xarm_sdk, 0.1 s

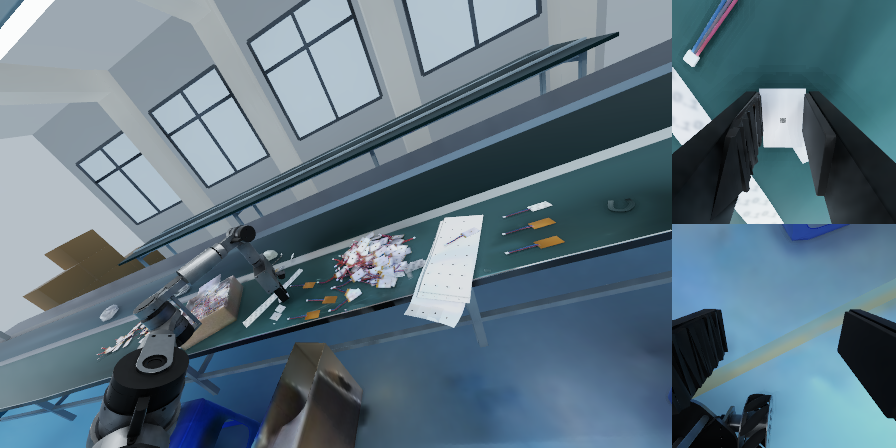R 494 -392 -381, 27 2 -96, 2 -100 -2, 72. L 647 749 24, 0 1 -100, -54 -84 -1, 26. Base. Head 41 34. Camera 360 15 516, 63 65 -42, 49 -76 -43
right.set_servo_cartesian([493.8, -391.8, -381.5, -179.0, -15.7, 1.1])
right.set_gripper_position(850)
left.set_servo_cartesian([646.9, 748.6, 23.7, -179.7, 0.1, -33.0])
left.set_gripper_position(309)
base.move(0.0, 0.0, 0.0)
head.move(41.3, 34.4)

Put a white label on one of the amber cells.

right.set_servo_cartesian([493.8, -391.8, -381.5, -178.9, -15.7, 1.0])
left.set_servo_cartesian([648.4, 748.2, 30.9, -179.7, -0.1, -33.0])
left.set_gripper_position(293)
base.move(-0.2, 0.0, 0.0)
